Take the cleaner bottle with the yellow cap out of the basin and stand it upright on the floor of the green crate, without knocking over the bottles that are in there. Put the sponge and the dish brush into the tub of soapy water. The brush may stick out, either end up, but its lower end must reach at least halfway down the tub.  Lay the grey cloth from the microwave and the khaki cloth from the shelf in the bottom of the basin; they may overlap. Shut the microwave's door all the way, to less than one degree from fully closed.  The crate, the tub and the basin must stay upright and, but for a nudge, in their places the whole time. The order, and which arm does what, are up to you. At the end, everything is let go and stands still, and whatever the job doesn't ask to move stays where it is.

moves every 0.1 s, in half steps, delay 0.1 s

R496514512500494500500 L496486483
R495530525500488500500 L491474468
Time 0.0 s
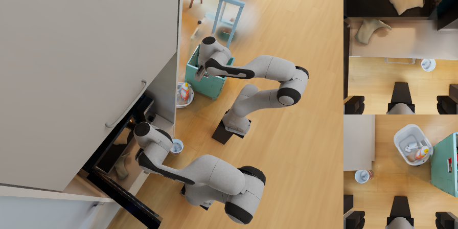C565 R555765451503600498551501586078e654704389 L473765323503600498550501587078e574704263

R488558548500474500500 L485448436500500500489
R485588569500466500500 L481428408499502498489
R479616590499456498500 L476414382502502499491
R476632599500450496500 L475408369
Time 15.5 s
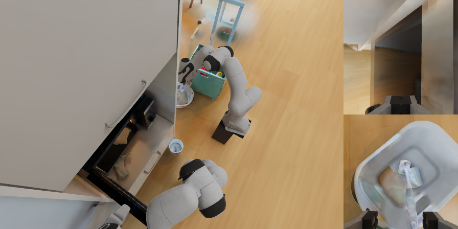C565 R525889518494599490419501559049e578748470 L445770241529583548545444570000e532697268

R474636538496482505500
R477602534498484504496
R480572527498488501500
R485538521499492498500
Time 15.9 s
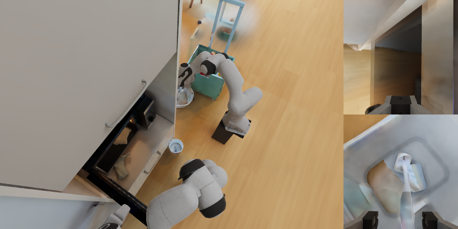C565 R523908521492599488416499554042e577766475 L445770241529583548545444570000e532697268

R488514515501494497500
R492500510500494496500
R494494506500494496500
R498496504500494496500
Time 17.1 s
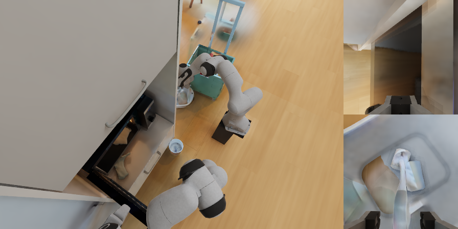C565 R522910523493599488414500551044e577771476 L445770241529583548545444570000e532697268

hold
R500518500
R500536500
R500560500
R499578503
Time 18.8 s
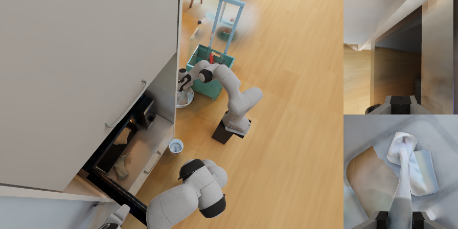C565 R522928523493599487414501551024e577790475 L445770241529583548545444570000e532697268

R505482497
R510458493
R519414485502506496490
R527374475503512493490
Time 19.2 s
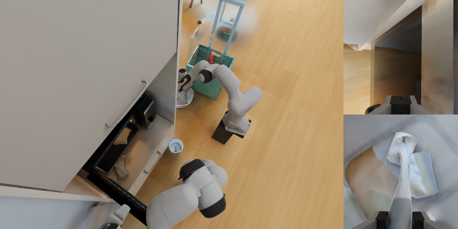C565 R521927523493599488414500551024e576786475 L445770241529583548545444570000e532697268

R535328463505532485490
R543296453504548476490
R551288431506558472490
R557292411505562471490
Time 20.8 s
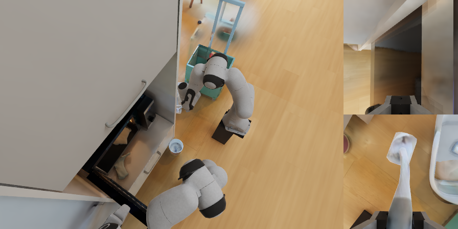C565 R538873446521598497497503600024e566721421 L445770241529583548545444570000e532697268

R580440318515558493490
R579442320515558493490
R571446323513558491490
R562450327511560491490
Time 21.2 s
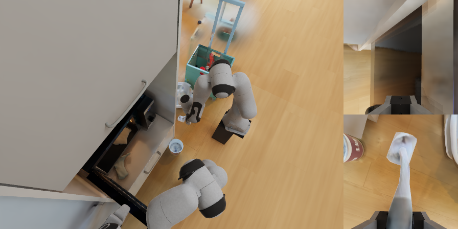C565 R545868416525597499523495597024e572714404 L445770241529583548545444570000e532697268

R540460336507560493490
R522468346505560497490
R497480359502558499490
R476490370500558500490
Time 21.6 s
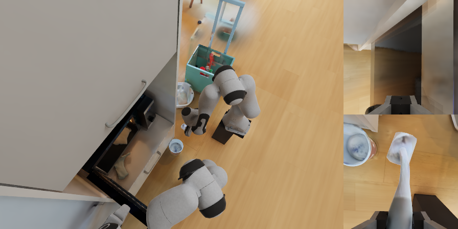C565 R546864389527596496547490588024e578711393 L445770241529583548545444570000e532697268

R450502378498558501490
R431514383498558501490
R420528383497558499490
R413540384497558499490
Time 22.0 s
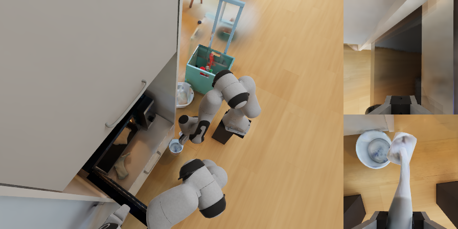C565 R535863369522597488568493573024e577714387 L445770241529583548545444570000e532697268

R424558404497550499490
R437570424498544501490
R457586456498534501490
R471598481499528503490
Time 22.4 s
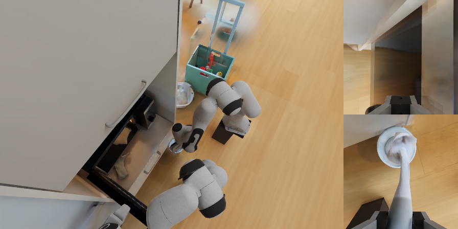C565 R524870354518597482580496559024e569723381 L445770241529583548545444570000e532697268

R485610503499520503490
R494618516499516503490
R497622525498512504490
R497622528496510505490
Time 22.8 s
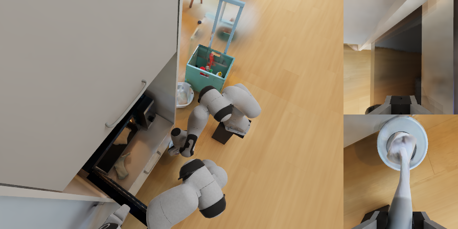C565 R522886353516597481584496555024e560736379 L445770241529583548545444570000e532697268

R496612527496508505490
R495600522496508505490
R496580517499508506490
R498564511500508504490
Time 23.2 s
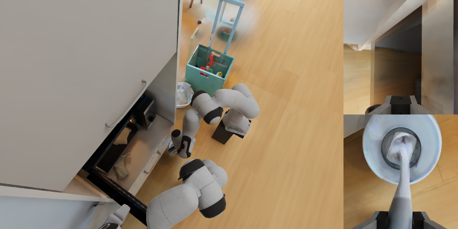C565 R522903356515597480584498554024e551750381 L445770241529583548545444570000e532697268

R501550509500506504490
R502540506499506503490
R503524508499506503522
R504512509499506503522
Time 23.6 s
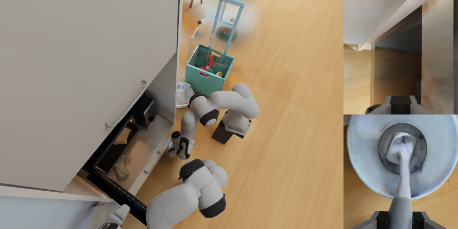C565 R521910356515597480584499554025e549757382 L445770241529583548545444570000e532697268

R505504508501506502521
R507500510501506502500
R506498513501506502500
R508498512501506502500
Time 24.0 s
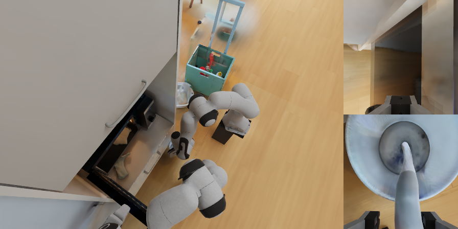C565 R521910355514597479584499554044e548758382 L445770241529583548545444570000e532697268

R508498512
R508498509
R508498509
R507496507
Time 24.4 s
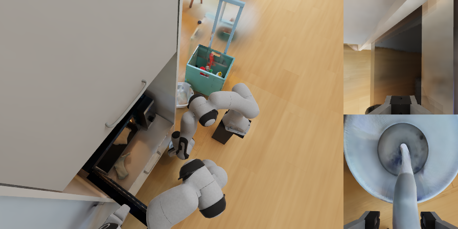C565 R521911356513597479585500552044e548759382 L445770241529583548545444570000e532697268

R505496504
R503496501
R502496499
R499496498
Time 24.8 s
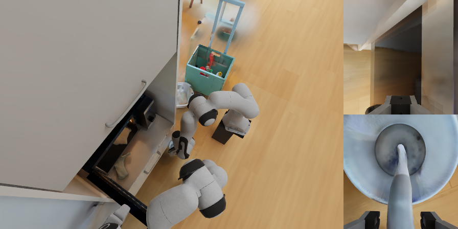C565 R522911357513597479585500552044e548758383 L445770241529583548545444570000e532697268

R500496500
R500496500
R500496500
R500496500
R500496500
R500496500
R500496500
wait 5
R502478499
R503456498
R508420497
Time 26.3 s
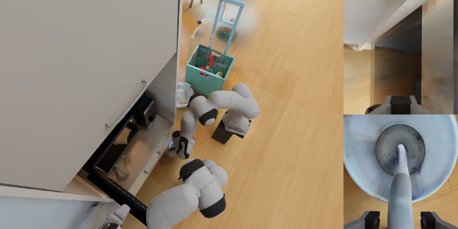C565 R522909357513597479585500552044e549755383 L445770241529583548545444570000e532697268

R514388496
R529378508502490499500
R541378523503482498500
R565400560508462497500
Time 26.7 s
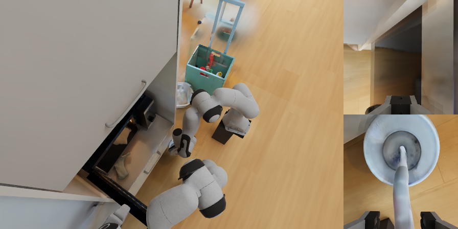C565 R523894357512597479584501555045e553743384 L445770241529583548545444570000e532697268

R581426593509446496500
R593448618512432497500
R595462629512426497500
R588468633511424498500
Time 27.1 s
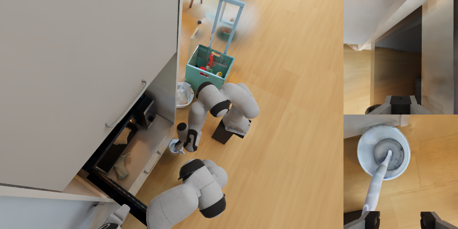C565 R536884371517598489563498577045e560730387 L445770241529583548545444570000e532697268

R577470634508424502500
R554472639507426503500
R537476643505430504500
R509482651500434504500
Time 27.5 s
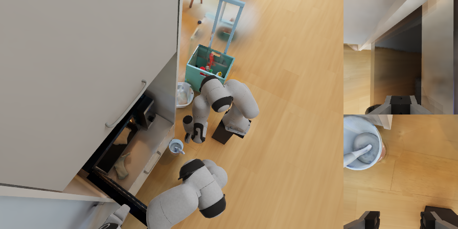C565 R546881393519598500529494595045e562725393 L445770241529583548545444570000e532697268

R488488655499436506500
R463496664496440505500
R446502671494442506500
R433508672493442507500
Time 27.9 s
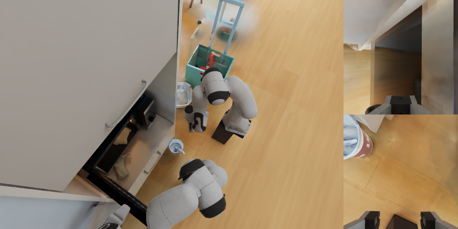C565 R544879417515599505498496600045e562724406 L445770241529583548545444570000e532697268

R422512674493444507500
R417518677493444507500
R417526677494444506500
R418532679493444504500
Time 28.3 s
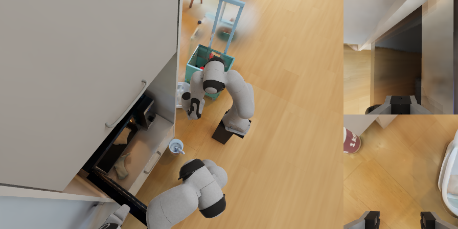C565 R534877444508600504470498595045e563725424 L445770241529583548545444570000e532697268

R418538679495444503500
R419544676495444503500
R416546673493444504500
R419558666495444503500
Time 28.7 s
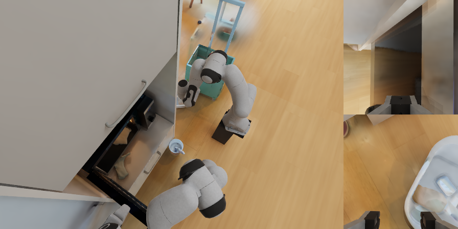C565 R524878471504600504444499583045e566730442 L445770241529583548545444570000e532697268

R421570661496446505500
R427590645499450506506
R434608631502454506506
R441630612504458507513
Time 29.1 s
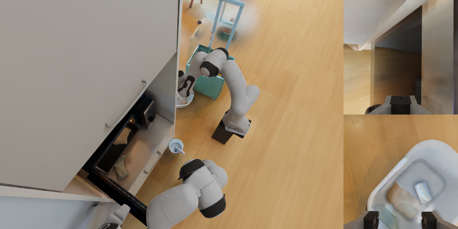C565 R515884494499600503425497566050e568741457 L445770241529583548545444570000e532697268

R448644600506460506510
R452660588510464508515
R456670583513466509509
R461664573514470510512
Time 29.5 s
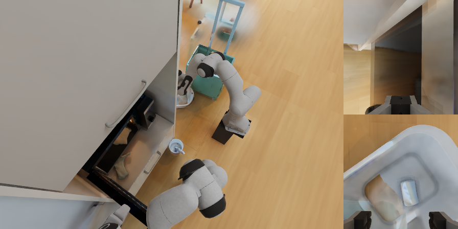C565 R510901506495600505414493550069e568760466 L445770241529583548545444570000e532697268

R467654564515474512506
R474624552512480511507
R478596543510484508500
R483562532508490505500
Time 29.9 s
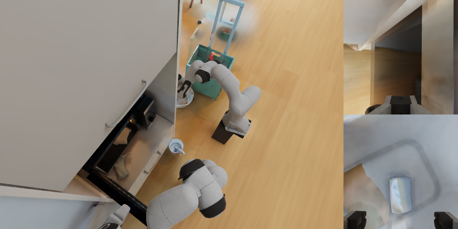C565 R507919512489599509410487541076e567779468 L445770241529583548545444570000e532697268

R485536524507494503500
R488522515504494502500
R492516510504496502500
R495518508
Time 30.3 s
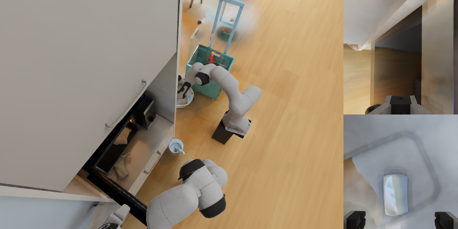C565 R506921515488599511409485540076e568785469 L445770241529583548545444570000e532697268

R497518507
R499518506
R500516504
R499510503
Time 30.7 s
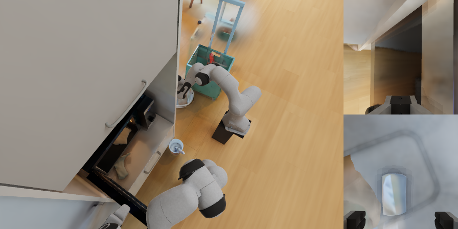C565 R506923515488599511409484537076e569786469 L445770241529583548545444570000e532697268

R498504501
hold
R497496499
R499496498
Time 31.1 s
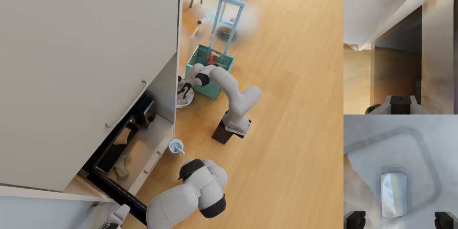C565 R505924516487598512409484538076e569788469 L445770241529583548545444570000e532697268

R502496499
R502496499
R502496499
R502496499
R502496499
R502496499
R502496499
R502496499
R502496499
R502496499
R503498498
R503498498
R502500496
R502500496
R505518497497498495500
R503538498495496492500
R504562500492494488500
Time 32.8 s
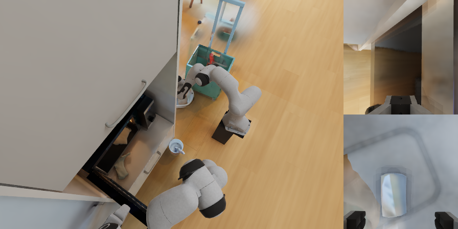C565 R506925515489599511409486538076e569789469 L445770241529583548545444570000e532697268

R499584503491492489500
R493588507494492494500
R490586511494494499500
R491578515
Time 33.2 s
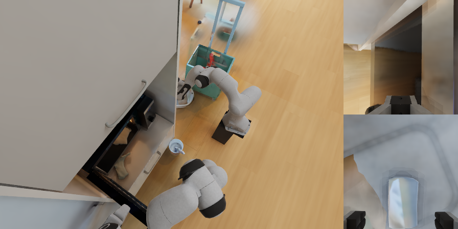C565 R507933513496600507407494536076e570796468 L445770241529583548545444570000e532697268

R492568517
R495558515
R499550513
R507542507
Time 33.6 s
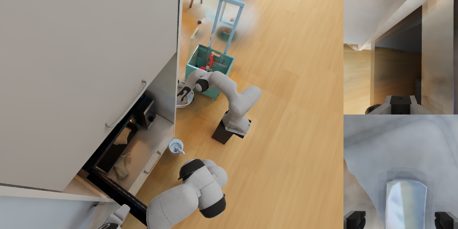C565 R507940514496600506407494535076e571804466 L445770241529583548545444570000e532697268

R512536504
R515532505
R515528505
R510522505e506526491
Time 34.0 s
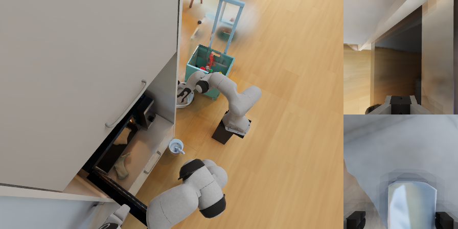C565 R510943513497600506407495536076e572807465 L445770241529583548545444570000e532697268

R503520505e503524491
R502516506500498504495
R500516504500498504495
R499514503500498504495
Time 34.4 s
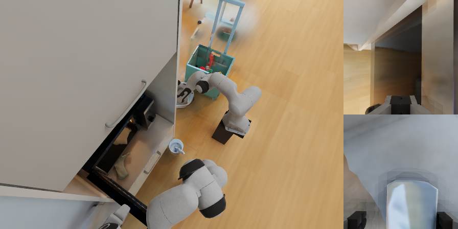C565 R510944513496600505407494535067e573808465 L445770241529583548545444570000e532697268

R499514503500500504495
R499514503500500504495
R498512504501500502495
R495508503501500502495
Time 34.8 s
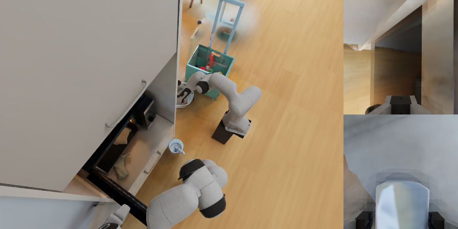C565 R511945513494600505407493535062e573809465 L445770241529583548545444570000e532697268

R495504503501500502495
R498502501500500500495
R503504498499500498495
R507506493499500498495
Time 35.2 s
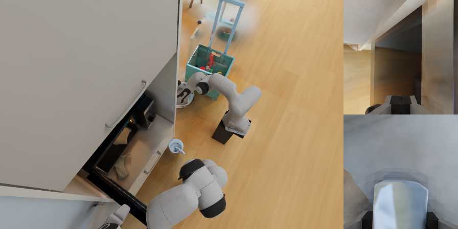C565 R509945515493600506407491535046e573810464 L445770241529583548545444570000e532697268

R507508493498500497495
R507506493499500498495
R506504494499500498495
R506504494499500498495
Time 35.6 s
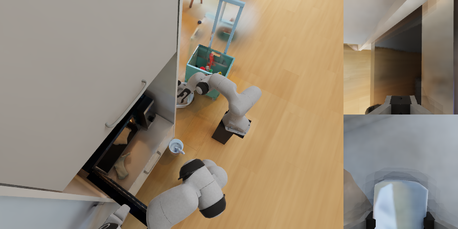C565 R510945514493600506407492535042e573810464 L445770241529583548545444570000e532697268

R504502495499500498495
R503476498499500498509
R502452499
R502406496
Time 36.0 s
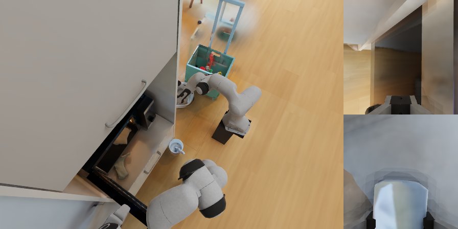C565 R510946514494600506406492534042e572808465 L445770241529583548545444570000e532697268

R502360496
R511312481498502497500
R526278462495502492500
R546264435492504488500
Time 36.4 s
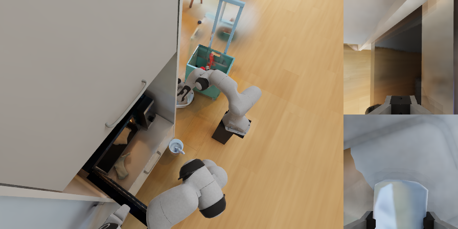C565 R509931513493600505406492534042e570791467 L445770241529583548545444570000e532697268

R561262410490506488500
R574288383492516488500
R580314362495524489500
R579356335499538491500
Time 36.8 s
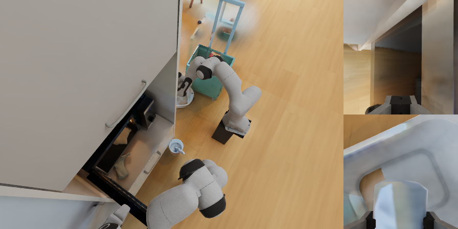C565 R515903502499600501408499540042e567761465 L445770241529583548545444570000e532697268

R577390317502550492500
R573418300506562494500
R570434295508568495500
R567442295510572493500
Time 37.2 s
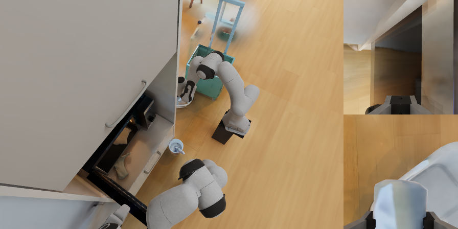C565 R524894475505600501424503565042e562744450 L445770241529583548545444570000e532697268

R566444296511574495500
R563442300509574496500
R564442301511574498500
R565442306509574496500
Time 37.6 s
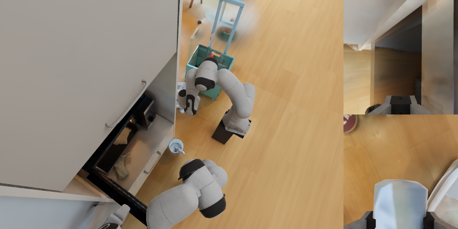C565 R533891444510599504454502589042e555737427 L445770241529583548545444570000e532697268

R566444307509574496500
R558448306507572500500
R551452305506572501500
R523462318504566507500
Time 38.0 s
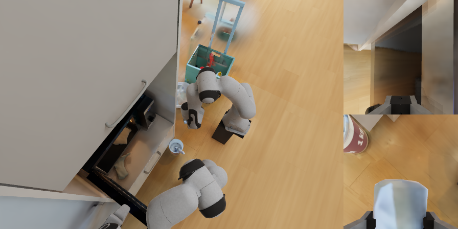C565 R541888414515599504491497600042e555733405 L445770241529583548545444570000e532697268

R498472335504560509500
R460488357502550518500
R426502371500544522500
R395518382500540526500
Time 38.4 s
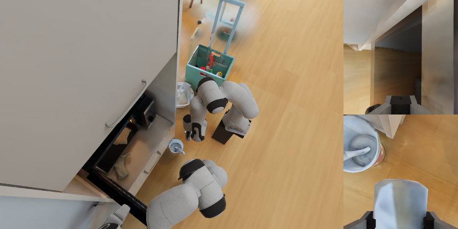C565 R538886390510599503519495598042e558733389 L445770241529583548545444570000e532697268

R378536388500536529500
R386558409500528526500
R401574431501522521500
R422594464503516515500
